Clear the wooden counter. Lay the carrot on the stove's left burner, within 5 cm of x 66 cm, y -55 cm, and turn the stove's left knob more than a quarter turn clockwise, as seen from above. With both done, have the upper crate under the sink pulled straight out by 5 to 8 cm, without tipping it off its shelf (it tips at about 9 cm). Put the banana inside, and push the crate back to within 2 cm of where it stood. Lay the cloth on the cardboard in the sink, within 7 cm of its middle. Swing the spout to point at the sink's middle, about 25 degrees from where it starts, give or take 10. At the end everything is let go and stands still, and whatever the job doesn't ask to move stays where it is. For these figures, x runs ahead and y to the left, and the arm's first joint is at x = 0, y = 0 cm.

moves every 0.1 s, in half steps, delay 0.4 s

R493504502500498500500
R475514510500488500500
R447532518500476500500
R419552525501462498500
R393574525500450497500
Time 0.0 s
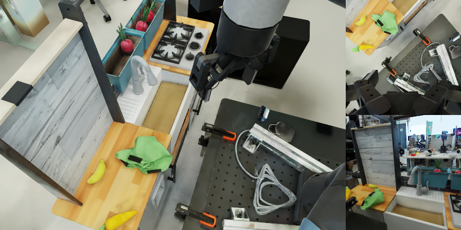C557 R522590322497600501589502545085

R371598520500440497500
R355622508500432497500
R349648490501426498500
R348670470500422497500
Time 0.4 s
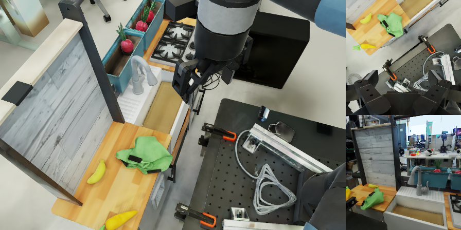C557 R512596326497600501581502559085

R355690450500420497500
R368704429500418497500
R386714411500418497500
R410716400500422497500
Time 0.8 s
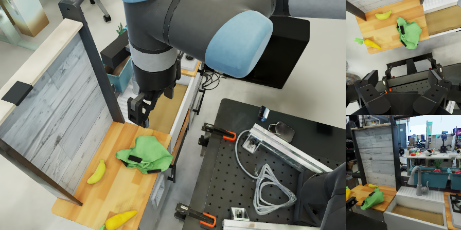C557 R486618327497600501549501587085

R435710392500428497500
R458696394501434498500
R478672401501442498500
R492646416500452497500
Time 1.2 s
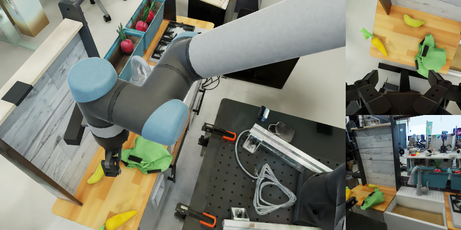C557 R463654314498600500501500600085

R503610436500464497500
R506570460500478497500
R506532481501490498500
R505512494
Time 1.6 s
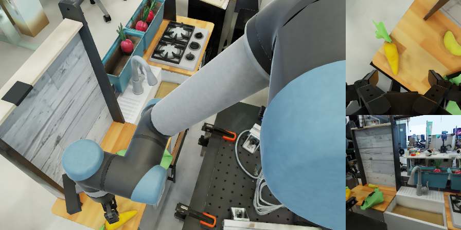C557 R455688296499600500462500592085

R504504498
R504504498
R504504498
R504504498
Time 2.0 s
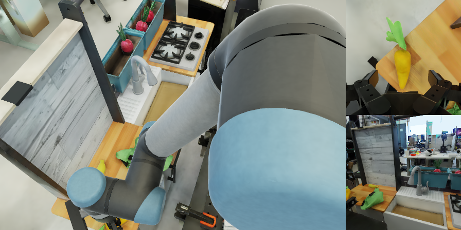C557 R455699289500600500450500587085

R504504498
R504502498
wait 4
R498512499500500500481
R496524499500498500481
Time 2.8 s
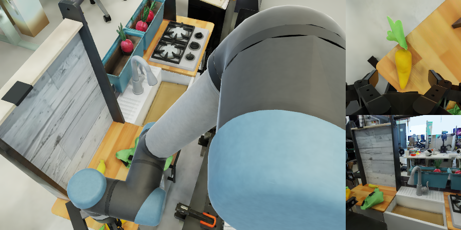C557 R455699289500600500450500586085

R496534499500498500481
R496534499
R496532499
R493532499499498502500
R493532499
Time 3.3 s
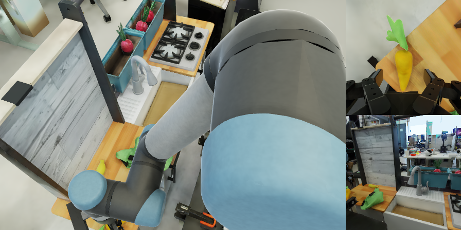C557 R455702289500600500449500586068

R493522499
R494514500
R494510500
R494508500500500500460
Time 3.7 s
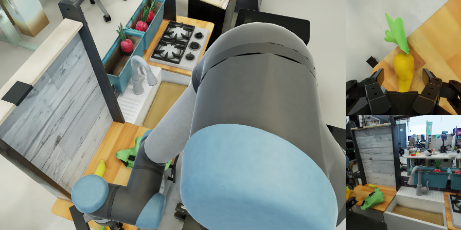C557 R455708288501600500449500586066

R494504500500500500460
R496500502500500500460
R497500500502500501460
R497500500502500501466
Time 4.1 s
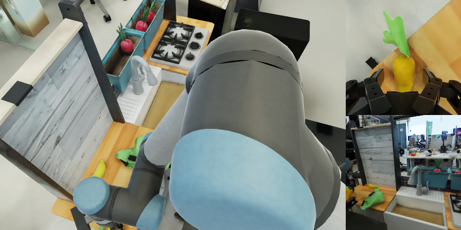C557 R455711288500600500448500586066

R497500500500500500474
R499500502500500500476
R500500500500500500476
R502500501500500500476
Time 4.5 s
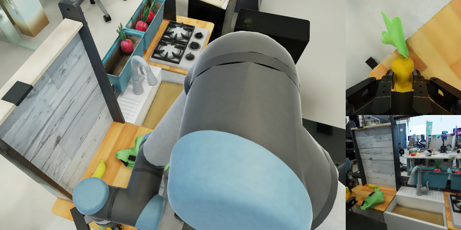C557 R454711288500600500448500586025

hold
hold
hold
hold
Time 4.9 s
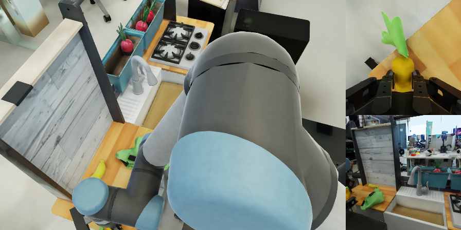C557 R454711288500600500448500586024

R502468504
R505438510
R518408537497516503490
R531402562496532505490
R544404586495546506490
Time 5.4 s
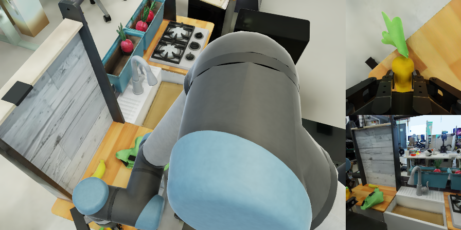C557 R454711288501600500448500586024

R547410592496546505490
R550416597496548505490
R550416597496546505490
R550416597495548506490
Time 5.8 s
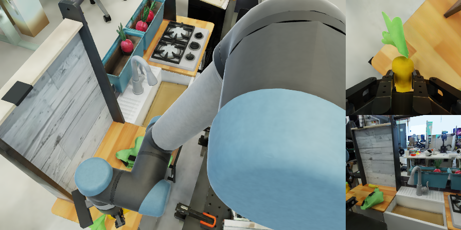C557 R458697296499600498459501591024

R550416597493546505490
R550416597493548505490
R550418597495546503490
R550418597496546505490
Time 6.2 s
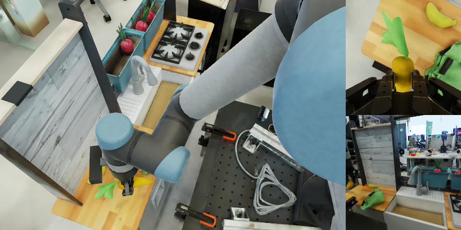C557 R467682313496600497487503599024

R550418597496546505490
R552418596496546505490
R552418596496548505490
R552418596495548506490
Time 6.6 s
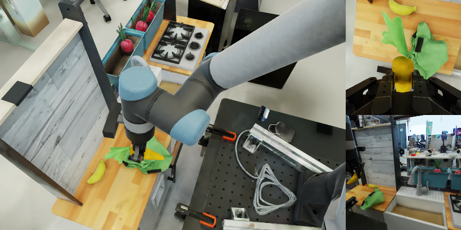C557 R476668330492600494516507599024

R550416597495548506490
R550416597495546506490
R550416600496546505490
R550416600496546505490
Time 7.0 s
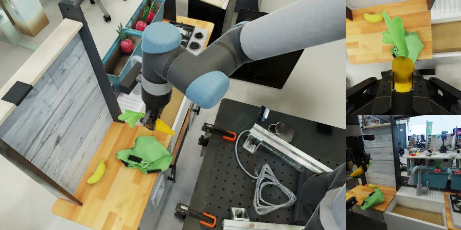C557 R486654347488599495543510590024

R550414600496546505490
R532444563497530503490
R513472527499514502490
R499494502
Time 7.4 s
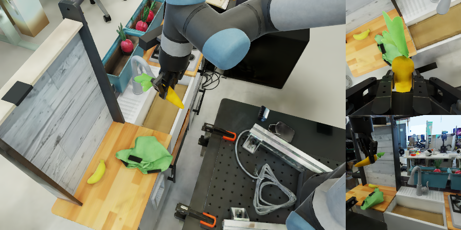C557 R495640365484599495566514573024

R499494502
hold
hold
hold
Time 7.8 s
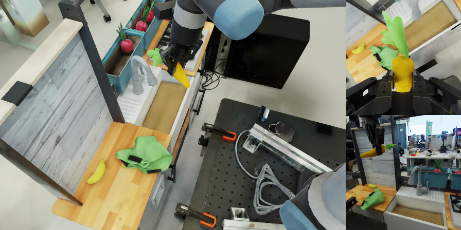C557 R500632375482598496578516561024

R496500510502502501490
R488504540502510501490
R476510585499520502490
R465522634496530502490
R463538672496538502490
R464560702495546503490
R471582722495552503490
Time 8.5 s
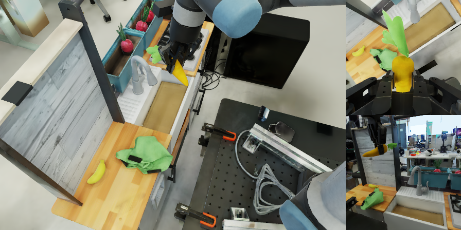C557 R499632379481598497579517558024

R480604732493556505490
R494624731493558505490
R507640722495558506490
R519652703493554505490
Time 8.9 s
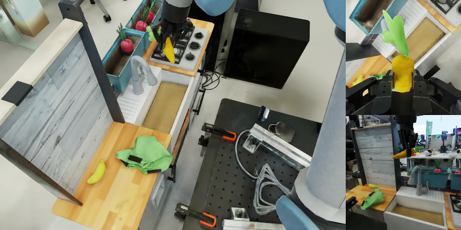C557 R492639410479598499591519537024

R530654678493550505490
R535648651493544505490
R536632617496538505490
R531606583497528503490
